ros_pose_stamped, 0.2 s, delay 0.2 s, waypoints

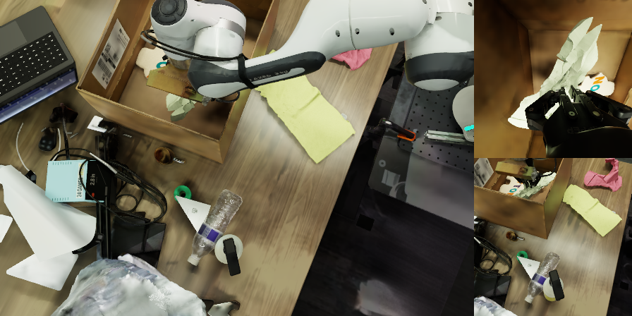R 723 258 144, -6 -2 -100, 99 8 -6, 18. Camera 467 595 1153, 7 -18 -98, -91 -41 1
pose: {position: {x: 0.7227, y: 0.2582, z: 0.1438}, orientation: {x: -0.677, y: -0.736, z: 0.027, w: 0.014}}
gripper: {position: 0.0176}

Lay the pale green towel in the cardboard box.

pose: {position: {x: 0.7242, y: 0.2528, z: 0.0545}, orientation: {x: -0.680, y: -0.732, z: 0.032, w: 0.016}}
gripper: {position: 0.0004}
